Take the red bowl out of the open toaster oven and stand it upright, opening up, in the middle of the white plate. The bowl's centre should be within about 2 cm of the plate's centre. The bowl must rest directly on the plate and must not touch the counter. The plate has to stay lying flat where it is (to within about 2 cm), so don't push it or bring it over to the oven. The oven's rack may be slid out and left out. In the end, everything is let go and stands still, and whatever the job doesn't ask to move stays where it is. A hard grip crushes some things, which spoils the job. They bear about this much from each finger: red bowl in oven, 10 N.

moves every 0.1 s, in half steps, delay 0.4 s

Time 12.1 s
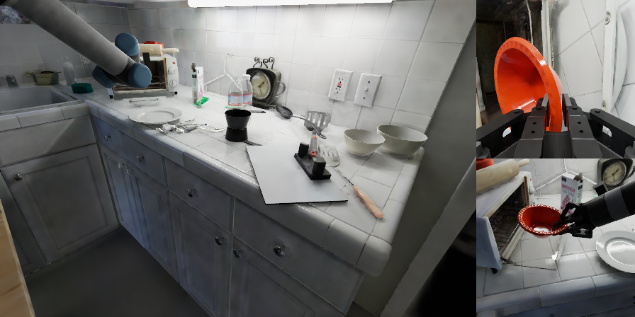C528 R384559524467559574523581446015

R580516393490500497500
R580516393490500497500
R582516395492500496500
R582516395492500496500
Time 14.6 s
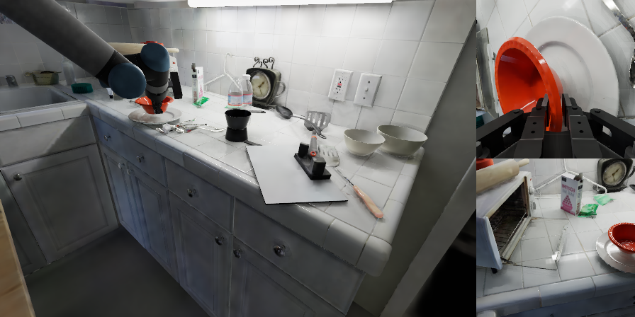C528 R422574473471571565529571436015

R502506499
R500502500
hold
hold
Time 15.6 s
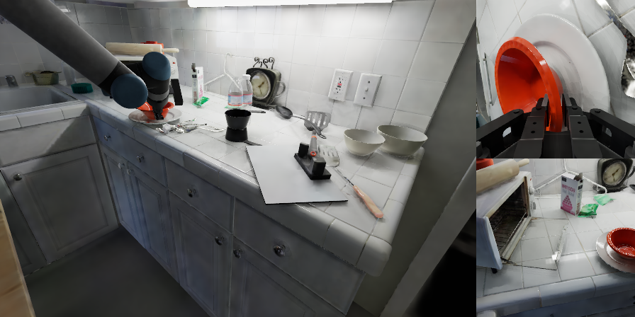C528 R422578473471571565529571435015

R513468478
R518452464
R521446457
R522434452500500500540
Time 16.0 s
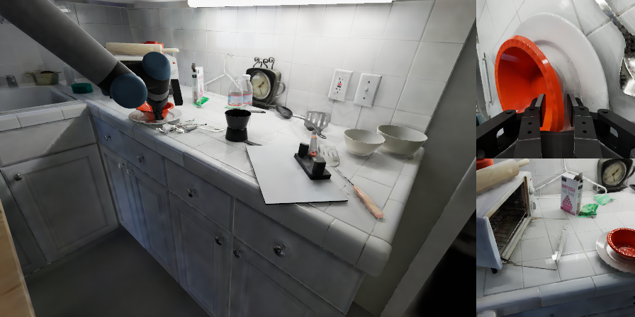C528 R422578472471571564528571435026

R522426452500500500540
R523412451502500499540
R525406449500502497540
R522418456500502497533
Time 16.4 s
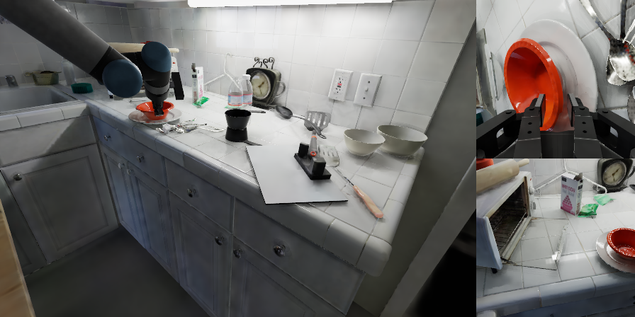C528 R426569465470571564528571435027

R519432466500500497519
R511464482502500499507
R505480494
R501494502
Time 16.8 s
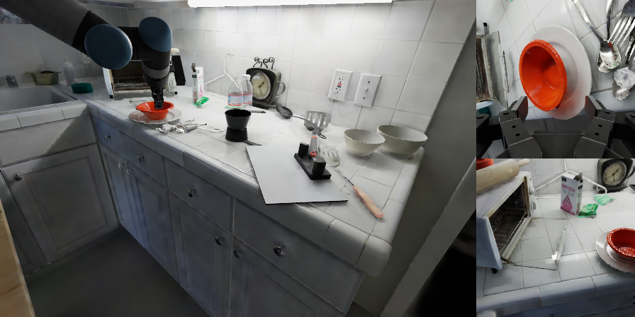C528 R430553455471571564528570435081

R501494502
R503494500
R503494500
R501496502
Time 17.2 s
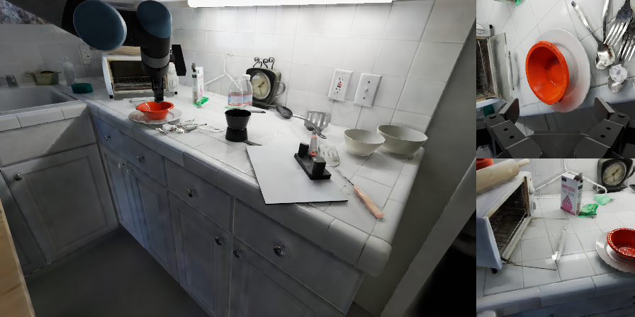C528 R431550454471571564528570435085

hold
hold
hold
hold
hold
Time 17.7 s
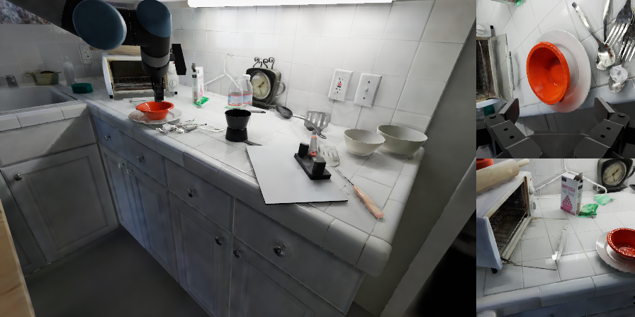C528 R431550454471571565528571435085

hold
hold
hold
hold
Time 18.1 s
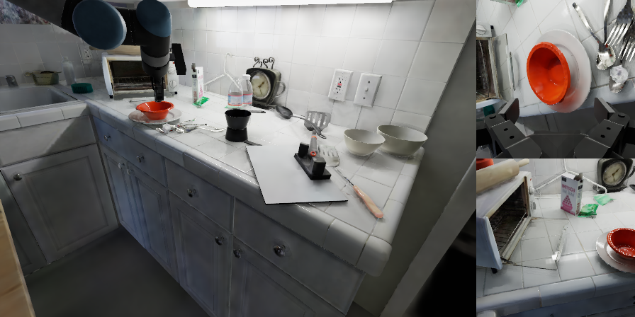C528 R431550454471571565528571435085

hold
hold
hold
hold
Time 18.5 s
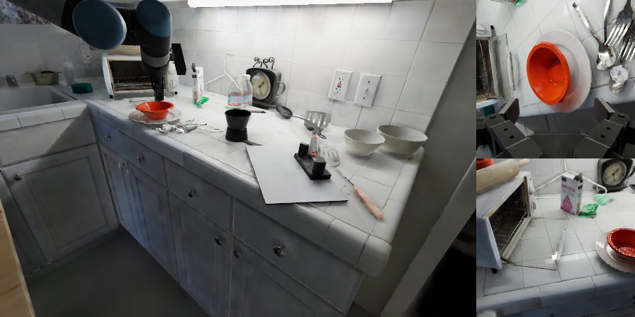C528 R431550454471571565528571435085

hold
hold
hold
hold
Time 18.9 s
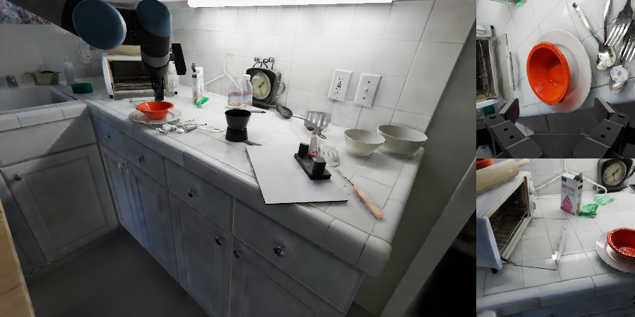C528 R431550454471571565528571435085

done
